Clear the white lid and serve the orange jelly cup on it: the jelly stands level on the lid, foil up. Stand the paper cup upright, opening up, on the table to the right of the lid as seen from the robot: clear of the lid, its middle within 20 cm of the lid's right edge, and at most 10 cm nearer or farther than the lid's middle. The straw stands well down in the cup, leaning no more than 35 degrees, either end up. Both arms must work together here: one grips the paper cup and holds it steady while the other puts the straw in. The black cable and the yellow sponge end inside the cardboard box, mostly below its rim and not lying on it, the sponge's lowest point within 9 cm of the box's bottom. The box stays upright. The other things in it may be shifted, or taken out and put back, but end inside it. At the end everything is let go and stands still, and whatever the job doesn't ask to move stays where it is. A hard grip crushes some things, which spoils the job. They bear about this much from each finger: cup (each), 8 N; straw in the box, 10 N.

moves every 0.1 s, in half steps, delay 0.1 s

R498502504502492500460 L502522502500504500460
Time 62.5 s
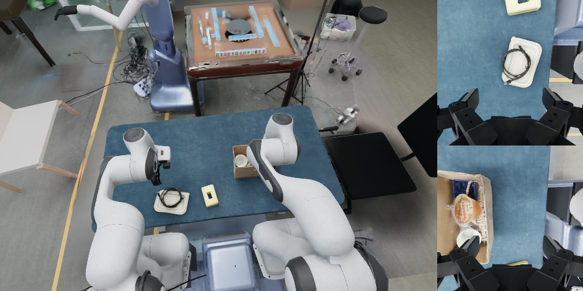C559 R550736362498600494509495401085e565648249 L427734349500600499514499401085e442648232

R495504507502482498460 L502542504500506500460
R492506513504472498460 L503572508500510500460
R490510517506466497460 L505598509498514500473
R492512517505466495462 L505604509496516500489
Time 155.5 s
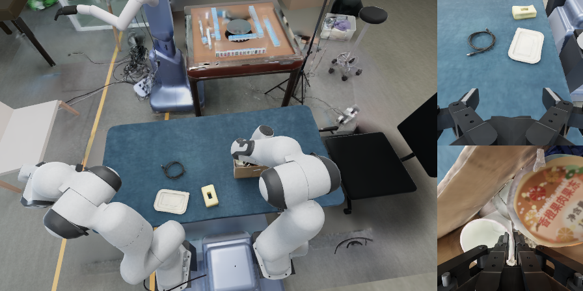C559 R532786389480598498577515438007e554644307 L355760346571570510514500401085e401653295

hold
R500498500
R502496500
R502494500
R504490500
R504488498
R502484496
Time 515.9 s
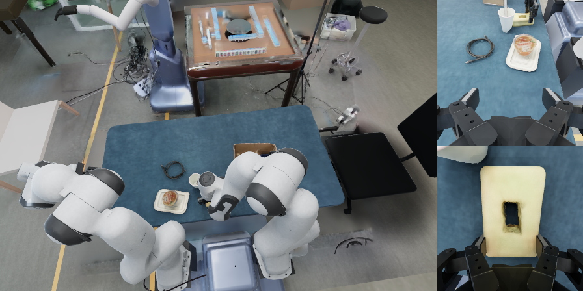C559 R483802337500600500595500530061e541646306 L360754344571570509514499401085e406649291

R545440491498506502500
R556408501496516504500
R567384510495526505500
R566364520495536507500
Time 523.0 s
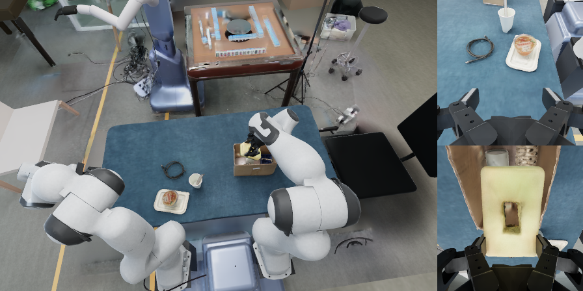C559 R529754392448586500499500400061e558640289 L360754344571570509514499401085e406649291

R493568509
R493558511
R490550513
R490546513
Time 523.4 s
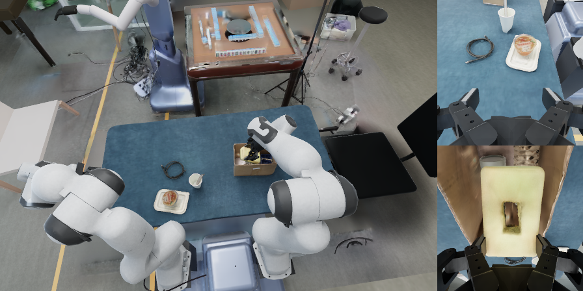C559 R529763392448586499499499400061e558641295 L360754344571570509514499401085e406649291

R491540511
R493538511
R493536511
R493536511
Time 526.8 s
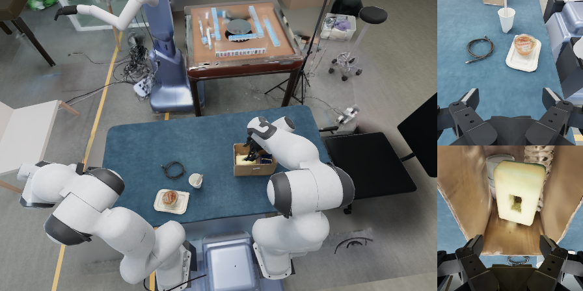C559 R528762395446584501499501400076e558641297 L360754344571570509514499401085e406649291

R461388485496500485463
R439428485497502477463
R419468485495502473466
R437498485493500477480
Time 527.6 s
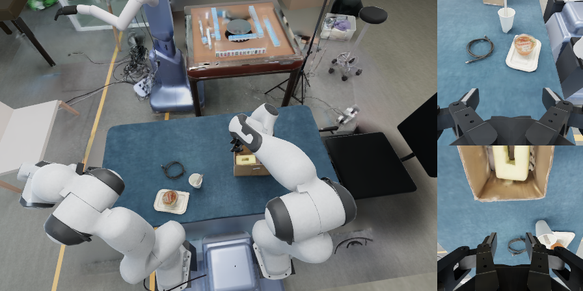C559 R509746393458591501495499400040e555640286 L360754344571570509514499401085e406649291

R434516514497504475500
R432518516497506475500
R421518519497506473500
R435518519499504478500
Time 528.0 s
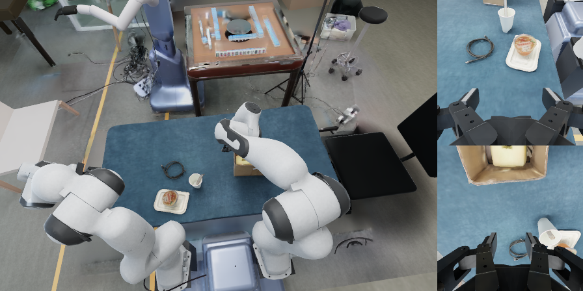C559 R497746394468595501491498400040e553641289 L360754344571570509514499401085e406649291

R429518518499504478500
R427518520499504478500
R419518523499506476500
R431516520498504480500
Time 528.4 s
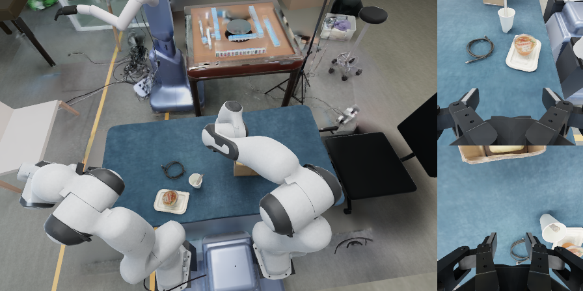C559 R486747394477597501488498401040e551642295 L360754344571570509514499401085e406649291

R425518519498504480500
R423520519496504479500
R417520519497506475500
R432518516496504481500
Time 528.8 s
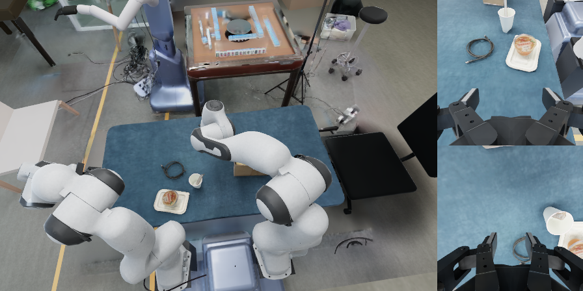C559 R474748395485599502485500401040e548644303 L360754344571570509514499401085e406649291

R429526518496504481500
R429534520496504481500
R425540521498504480500
R417550521498504484500
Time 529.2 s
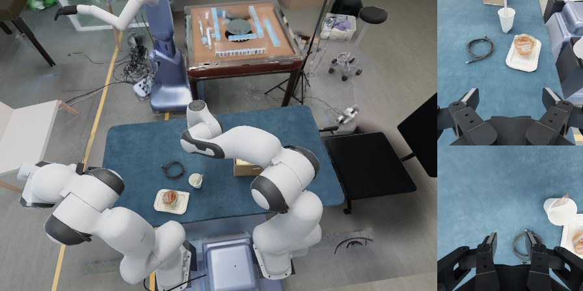C559 R463751396492600501482499402040e544648313 L360754344571570509514499401085e406649291

R417558521498502486500
R425560521498502486500
R435568525499502488500
R439572525501502490500
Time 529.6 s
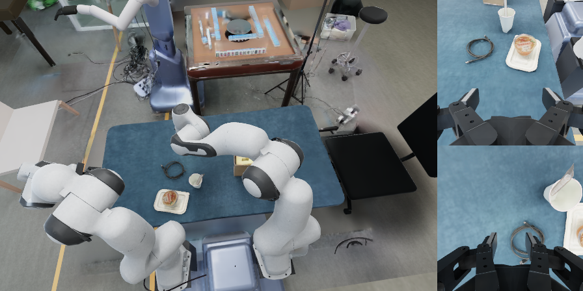C559 R450761396496600499481498402040e537655324 L360754344571570509514499401085e406649291

R447568526503502492500
R447570524503500492500
R443572526505500495500
R447566526505500495500
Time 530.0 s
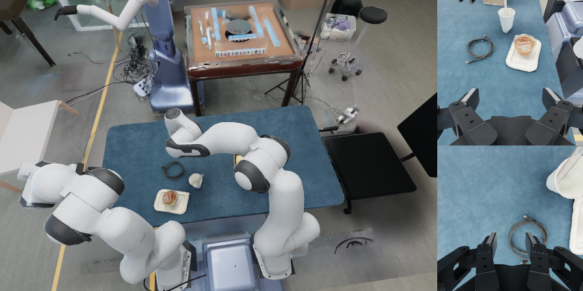C559 R443769396498600497481497402040e532661330 L360754344571570509514499401085e406649291

R445566526506500497500
R448562528506500497500
R455556527506500499500
R461548528506500499500
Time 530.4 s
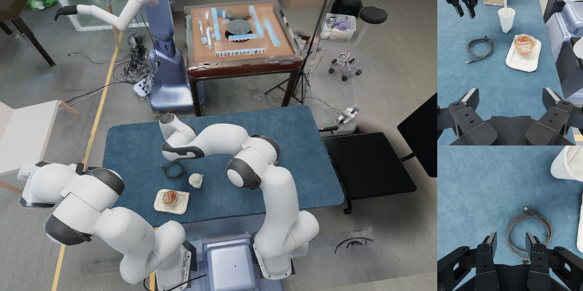C559 R435779396499600496481496402040e526669335 L360754344571570509514499401085e406649291

R471534527506500499500
R475528525508502497500
R479522524508502497500
R481520522508500497500
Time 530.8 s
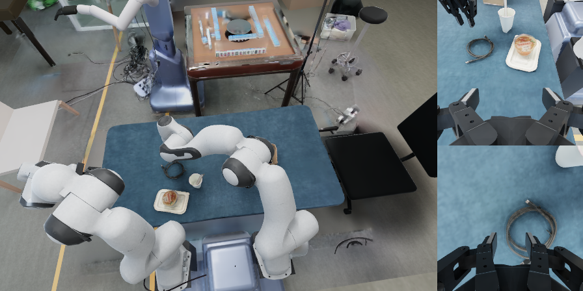C559 R432783397499600496480496402040e523672337 L360754344571570509514499401085e406649291

R481520522508500499500
R483520522508500499500
R483520522508500499500
R485520522506500497500
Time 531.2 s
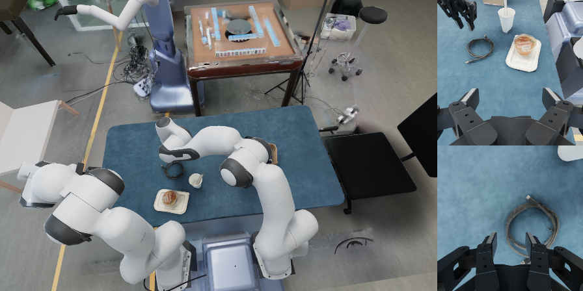C559 R430785397499600497481496402040e521675337 L360754344571570509514499401085e406649291

R488516521506500497500
R490512521506500497500
R494508519508500497500
R498504520508500497500
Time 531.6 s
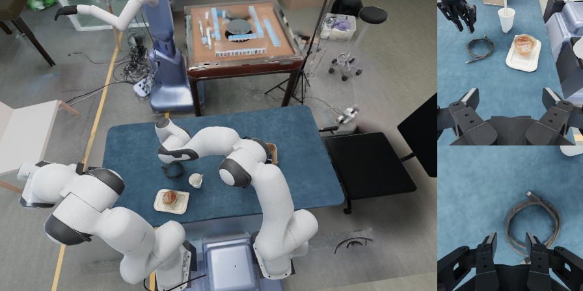C559 R429787397499600496481496402040e520676338 L360754344571570509514499401085e406649291

R500502518508500497500
R500502518506500497500
R498504514
R497504510
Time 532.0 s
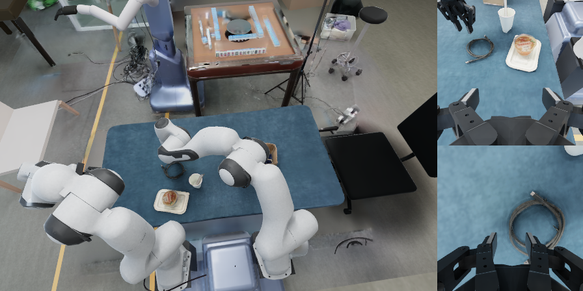C559 R429787399500600499481499402040e520677338 L360754344571570509514499401085e406649291

R498504504
hold
hold
R500496496
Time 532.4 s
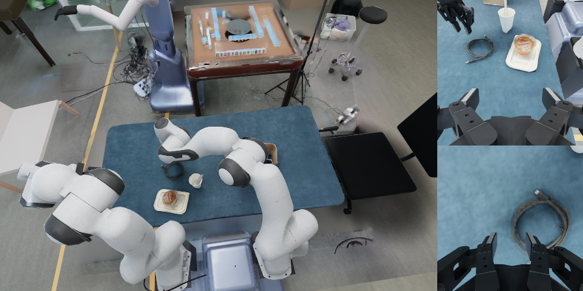C559 R428788400500600500481500402040e519678339 L360754344571570509514499401085e406649291

R500496496
R502496496
R504498498
R504498498
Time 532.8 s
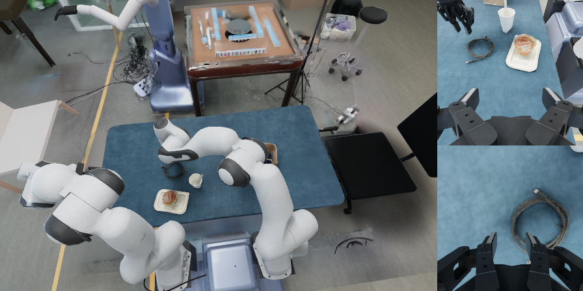C559 R428787400500600500481500402040e519678339 L360754344571570509514499401085e406649291

R504498500
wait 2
R502512498
R500526496
R499550494500502500500
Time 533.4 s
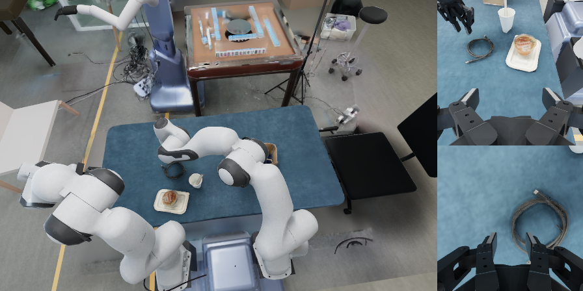C559 R428788400500600499481499402040e519678339 L360754344571570509514499401085e406649291

R495572491
R493580493
R490580497
R490570503
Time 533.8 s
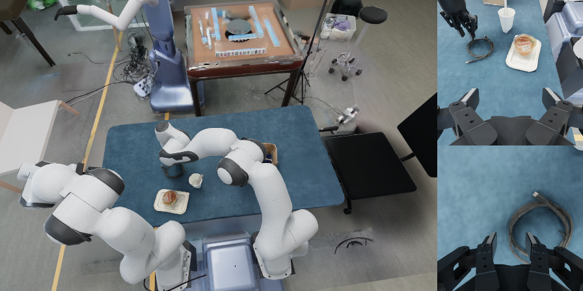C559 R429797398501600498480498402040e518682341 L360754344571570509514499401085e406649291

R491558507506502503500
R491536509506502503500
R489520511506500503500
R489508511506500503500
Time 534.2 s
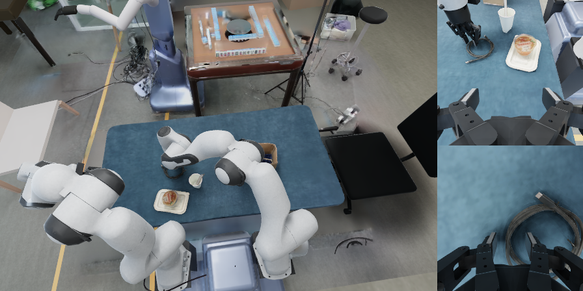C559 R429804397501600497479498402040e517685342 L360754344571570509514499401085e406649291

R489502511506500503500
R491504511506500503460
R493506509506500503460
R493506505504500502462
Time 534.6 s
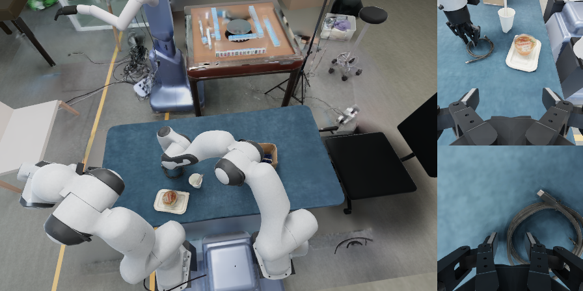C559 R428804398501600499479499402023e516685342 L360754344571570509514499401085e406649291

R496506502502500502477
R498504500500500502491
R500506500500500500491
R500506500500500500491
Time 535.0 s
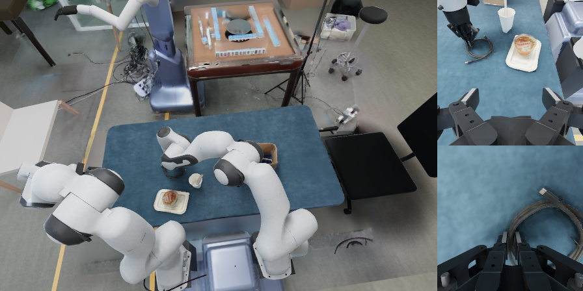C559 R427804399500600500480500402009e516685341 L360754344571570509514499401085e406649291

R500506500
R502506500
R502504500
R502504500
R502504498
R502504498
R502504498
R502504498
R502488498
R502472498
R502436498
R502400498
R504358496
R511328489
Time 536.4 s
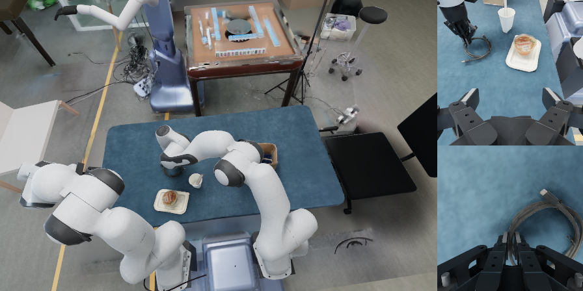C559 R427797401499600503480502402008e517682339 L360754344571570509514499401085e406649291

R512358481494500499493
R533356478494498499493
R553362474494496499493
R592368472496494498493
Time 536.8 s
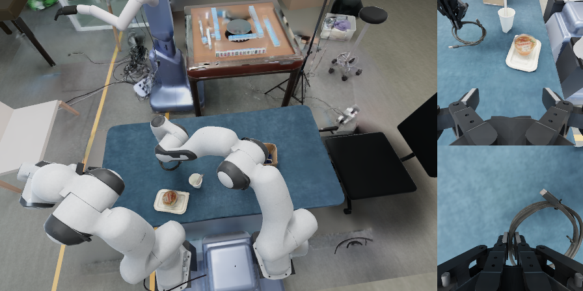C559 R427776402499600506478505403007e521672334 L360754344571570509514499401085e406649291

R622370472498492496493
R609404466498492496493
R607426460498492496493
R602444457498492496493
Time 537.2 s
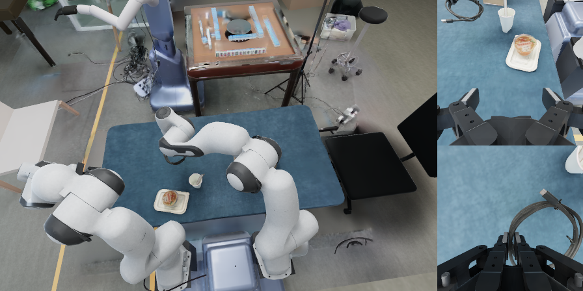C559 R440761404500600509479509403007e529662328 L360754344571570509514499401085e406649291

R599450459498492498493
R583458463498492500493
R586454468500492500493
R590452468502492500493
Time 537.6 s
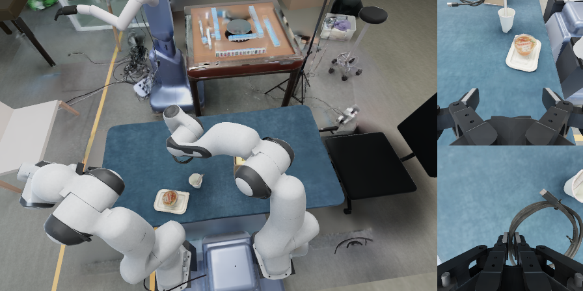C559 R451756403502599512481512402007e535654321 L360754344571570509514499401085e406649291

R596448469504492500493
R584454468502494500493
R588452468502494500493
R592452468502494500493
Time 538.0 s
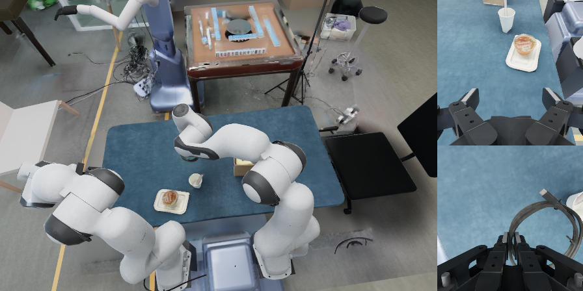C559 R462751403502599515483515403007e541649314 L360754344571570509514499401085e406649291

R600452469504492500493
R588460472504494500493
R592462470504494498493
R594466469506492499493
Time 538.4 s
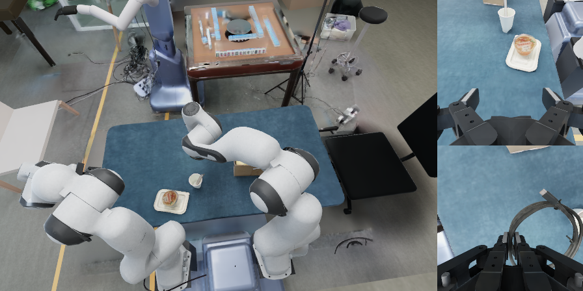C559 R473745404501598519484519403007e545645306 L360754344571570509514499401085e406649291

R602466470506492499493
R588472470506492499493
R594474469506494499493
R596478469508492499493
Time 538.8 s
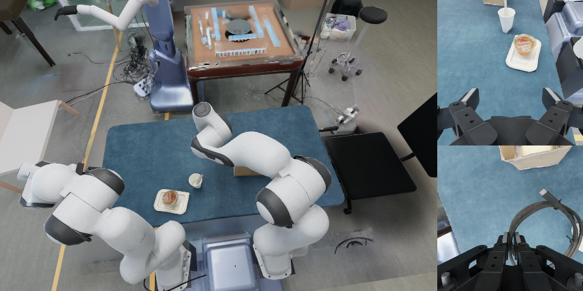C559 R485741404502597524487524404007e550642298 L360754344571570509514499401085e406649291

R604480470510492499493
R590484470506492499493
R594488469508494499493
R598492469510492499493
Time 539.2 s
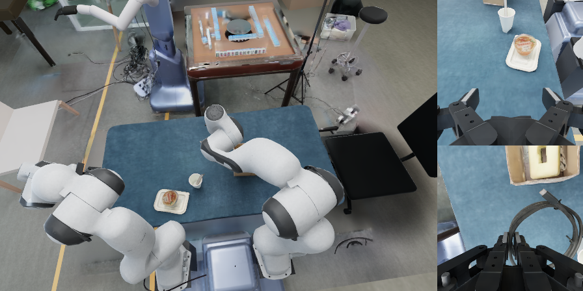C559 R497739404501595530490530405007e553641289 L360754344571570509514499401085e406649291

R606494472512492499493
R592496470508492497493
R594498471510494497493
R596496471513492495493
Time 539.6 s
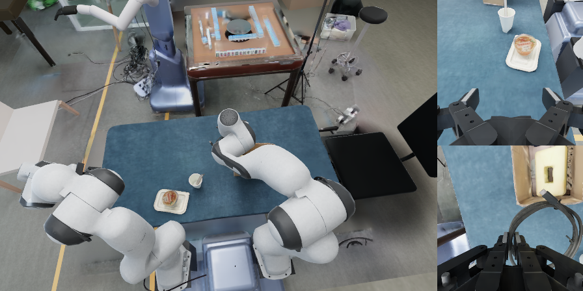C559 R509738404500593536492536407007e556640282 L360754344571570509514499401085e406649291

R606498474515492496493
R594500475511492495493
R598500473513492493493
R600498475513492493493
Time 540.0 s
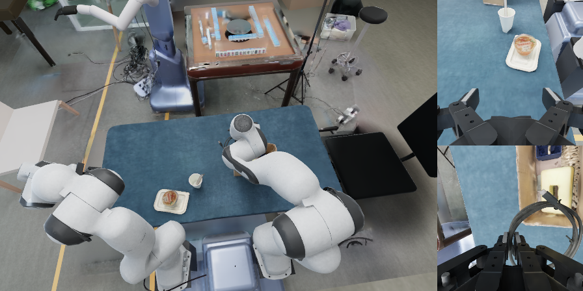C559 R521738404499591542494542410007e559640276 L360754344571570509514499401085e406649291

R607498476515492492493
R595498477513492491493
R594504475511492491493
R583508475509494491493
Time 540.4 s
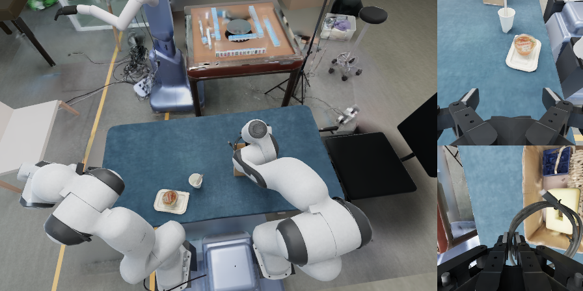C559 R533738404498587549496549413007e561641272 L360754344571570509514499401085e406649291

R579510477509494491493
R571510476507494491493
R559508477505494493493
R549510478503496492493
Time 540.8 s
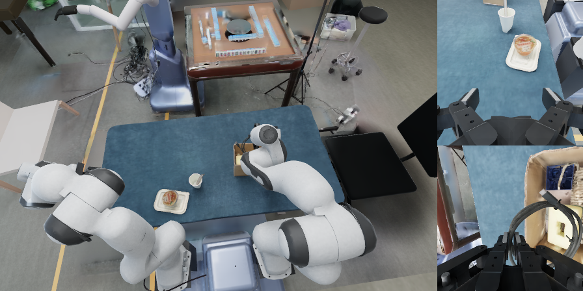C559 R542740404497585552497552415007e562641270 L360754344571570509514499401085e406649291

R543510479501496492493
R537512478501496492493
R535512478501496492493
R535512480501496494493
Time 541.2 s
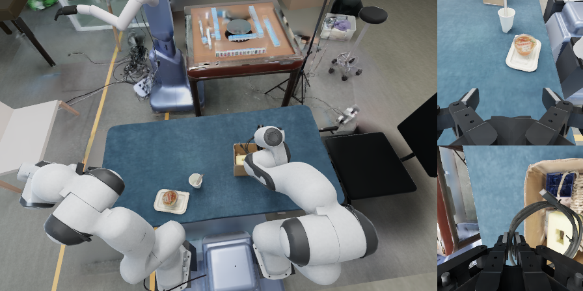C559 R545741404497585553498553415007e563641270 L360754344571570509514499401085e406649291

R535514480499496494493
R534514482499496494493
R526510483499496494493
R520508484499496494493
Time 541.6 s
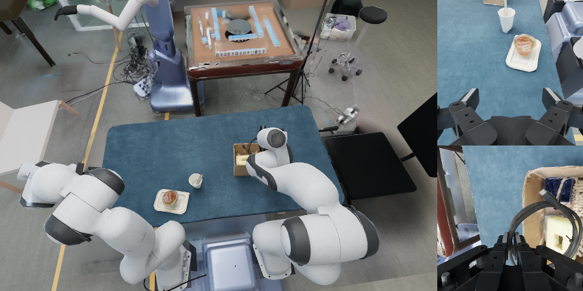C559 R548742404498585553498553415007e564641270 L360754344571570509514499401085e406649291

R514508484499496494493
R514506484499496494493
R514506484499496494493
R514506484499496494493
R514506485499498494493
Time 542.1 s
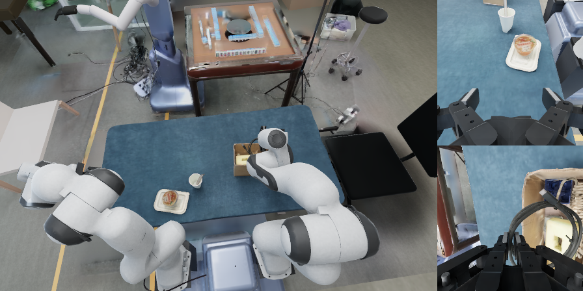C559 R549743403498585553499553415007e564641270 L360754344571570509514499401085e406649291

R512502487
R505496491
R501494494
R496494496
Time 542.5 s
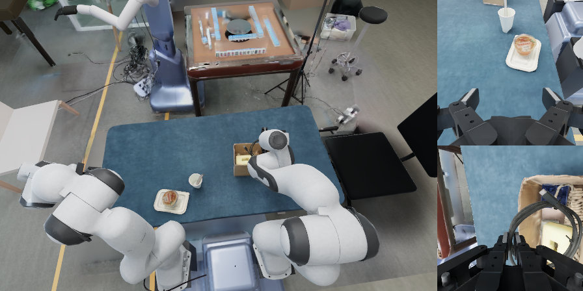C559 R550744402499585553501553415007e563641269 L360754344571570509514499401085e406649291

R498496498
hold
hold
hold
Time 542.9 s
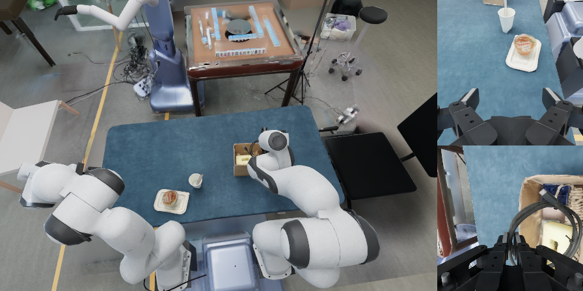C559 R550743401499584554501554416007e563642268 L360754344571570509514499401085e406649291

hold
hold
hold
hold
hold
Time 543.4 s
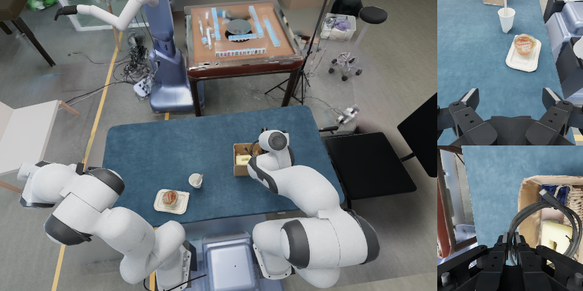C559 R550743401499585553501553415007e563641269 L360754344571570509514499401085e406649291

hold
R498516504
R498532504
R498558504
R497582506
R497594508
R495596507
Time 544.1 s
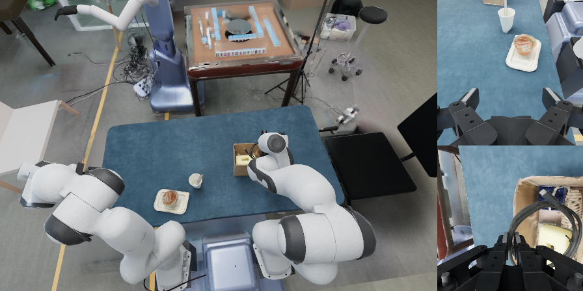C559 R551750400501585553502553415007e560641274 L360754344571570509514499401085e406649291

R495590509
R493584509
R493576509
R493570507501500506493
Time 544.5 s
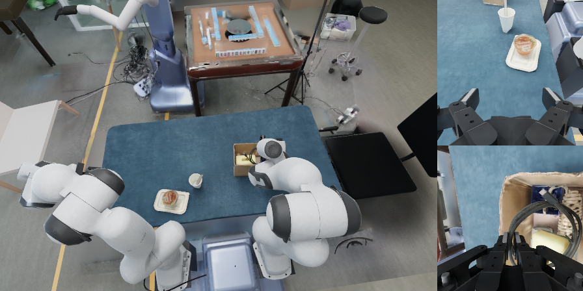C559 R551762401502585552502552415007e555640286 L360754344571570509514499401085e406649291

R493548507503500506493
R493528507503502508493
R493512507503502508493
R493502507503500506493
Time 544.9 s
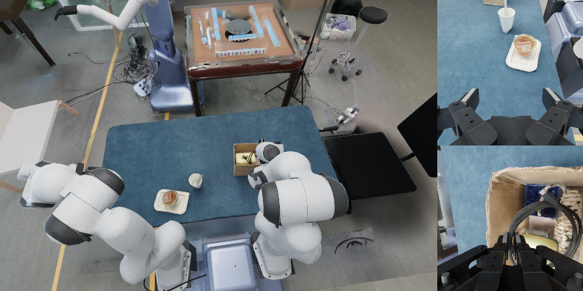C559 R551768401501586551502551414007e552641293 L360754344571570509514499401085e406649291

R491500507503500506518
R491500507503500506518
R493502507503500506518
R494504503502500504507
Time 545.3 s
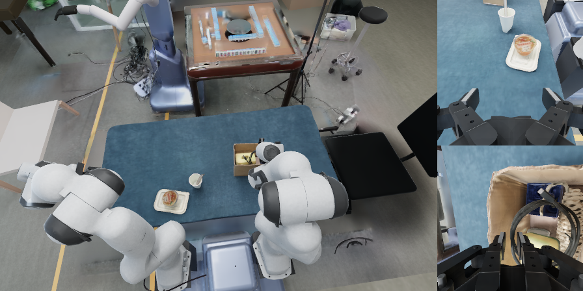C559 R550768401500585553501553415025e552641294 L360754344571570509514499401085e406649291

R498506502
R498506500
hold
hold
